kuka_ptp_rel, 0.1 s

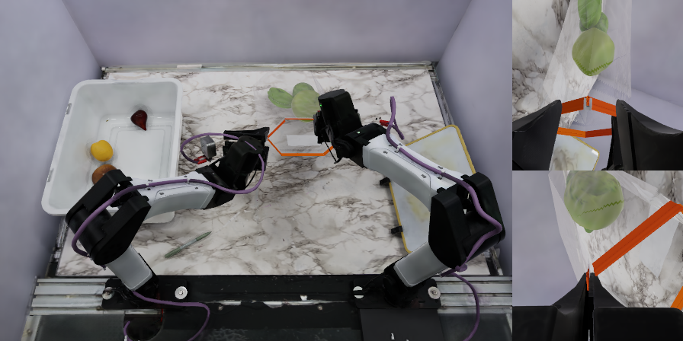R joints 28 87 62 -18 25 111, 405 -134 186, 77 -5 -63, -63 4 -77, 2. L joints -48 93 47 15 -34 -113, 357 14 160, 90 -16 -41, 42 1 91, 55. Camera -195 16 970, 50 2 -87, 0 -100 -2

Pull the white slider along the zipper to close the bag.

R: GRIP(0.0)
L: PTP_REL {A1 0.13, A2 -0.15, A3 0.17, A4 -0.33, A5 0.14, A6 0.10}
L: GRIP(50.6)
